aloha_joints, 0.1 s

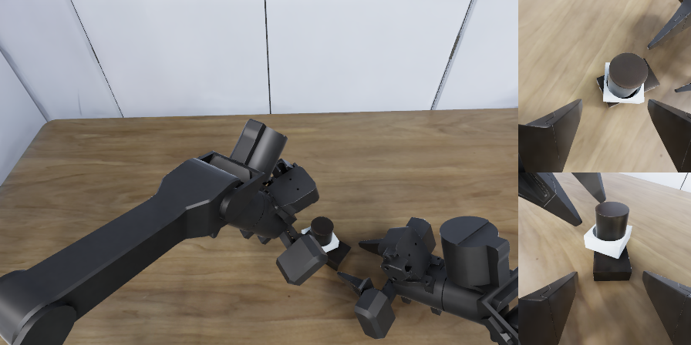R joints 34 51 16 6 -17 -9, 214 -45 30, 53 71 -47, 80 -60 0, 65. L joints -31 74 55 -40 17 25, 249 45 63, 28 -50 -82, -87 -49 0, 64. Camera -62 65 551, 67 8 -74, 4 -100 -6
[-0.535, 1.289, 0.957, -0.692, 0.290, 0.445, 0.75, 0.594, 0.895, 0.275, 0.105, -0.289, -0.155, 0.75]

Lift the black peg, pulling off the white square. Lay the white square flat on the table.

[-0.545, 1.305, 0.967, -0.689, 0.294, 0.448, 0.75, 0.594, 0.895, 0.275, 0.105, -0.289, -0.156, 0.75]
